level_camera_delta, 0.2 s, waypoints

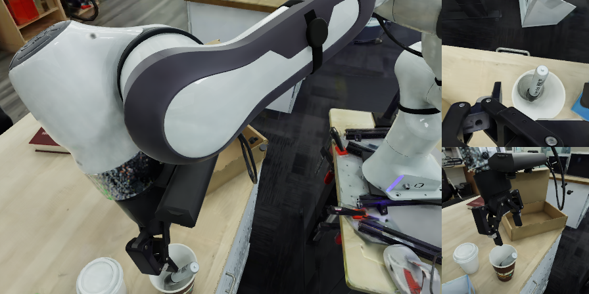R -62 447 207, 29 95 -10, -24 -3 -97, 88. Camera 640, 0 73 69, 100 0 0

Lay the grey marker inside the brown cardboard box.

R498512489502500495500
